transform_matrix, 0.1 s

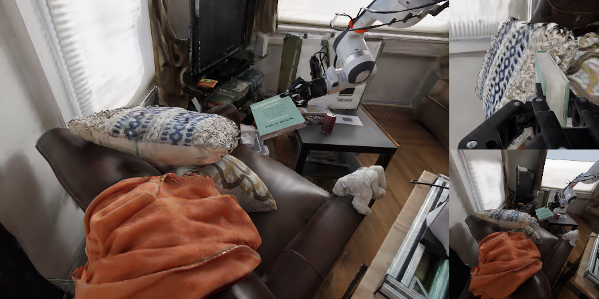R 651 -179 379, 61 70 -36, -23 -27 -93, 24. Camera 138 659 798, 57 -57 -59, -68 -73 4
matrix: 0.754 -0.233 0.614 0.651 -0.657 -0.269 0.704 -0.179 0.001 -0.935 -0.356 0.379; gripper: 0.024

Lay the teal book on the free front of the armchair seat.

matrix: 0.754 -0.232 0.615 0.643 -0.657 -0.235 0.717 -0.199 -0.021 -0.944 -0.329 0.361; gripper: 0.000
